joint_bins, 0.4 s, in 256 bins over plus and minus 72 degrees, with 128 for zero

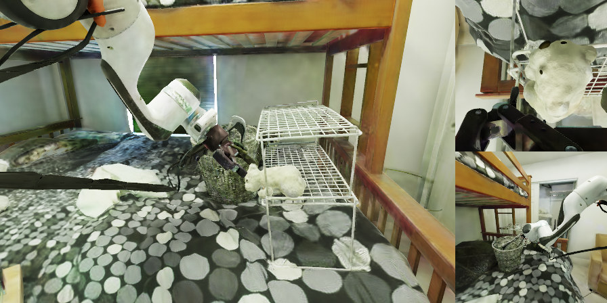R joints -11 31 32 -105 -80 114 123, 689 36 226, 40 -67 -62, 85 52 -2, 88. Camera 219 -484 505, 57 76 -30, 80 -60 -1

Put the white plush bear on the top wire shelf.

127 133 124 131 124 131 129 255
